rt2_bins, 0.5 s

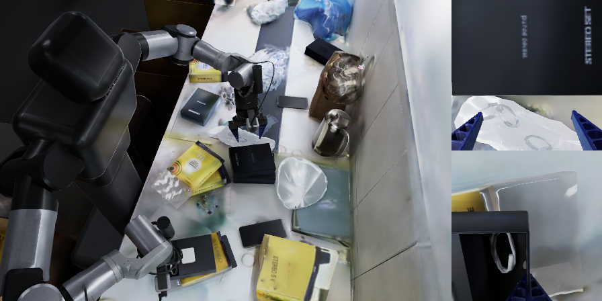R 240 -262 91, 0 0 -100, -93 -37 0, 2. L 428 272 119, 18 -37 -91, -94 -35 -5, 88. Camera 491 -474 1159, -11 54 -84, 98 21 0

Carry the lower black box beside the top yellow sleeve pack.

0 128 128 126 128 128 128 218 128 128 128 128 128 128 34
